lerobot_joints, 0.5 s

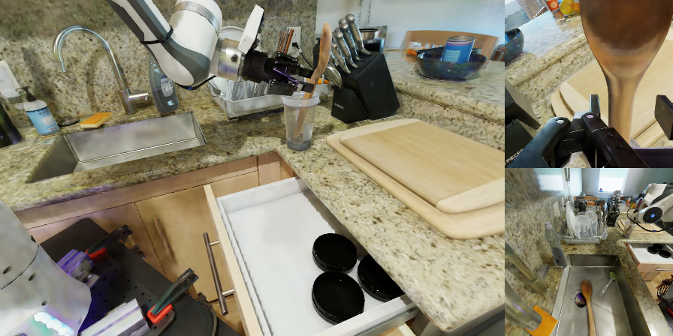R joints -13 11 13 -128 -103 121 -22, 627 -184 360, 47 -83 -29, -86 -36 -36, 53. Camera 44 -436 522, 66 51 -55, 57 -82 -7
{"j1.pos": -13.5, "j2.pos": 10.8, "j3.pos": 13.2, "j4.pos": -127.7, "j5.pos": -102.7, "j6.pos": 120.9, "j7.pos": -22.5, "grip.pos": 59}

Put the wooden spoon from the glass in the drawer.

{"j1.pos": -13.6, "j2.pos": 13.4, "j3.pos": 13.0, "j4.pos": -125.3, "j5.pos": -103.3, "j6.pos": 120.9, "j7.pos": -22.8, "grip.pos": 14}
